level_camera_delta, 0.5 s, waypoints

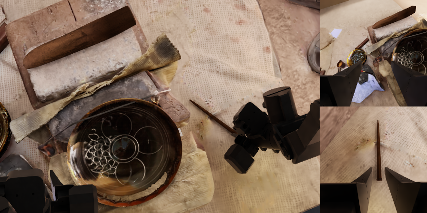R 183 1164 290, -47 84 28, 61 7 79, 23. L -195 774 119, -19 65 74, 98 15 12, 56. Camera 1193, 0 96 29, 100 0 0

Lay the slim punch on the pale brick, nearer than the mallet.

R500518501501499501503 L500500500500500500500
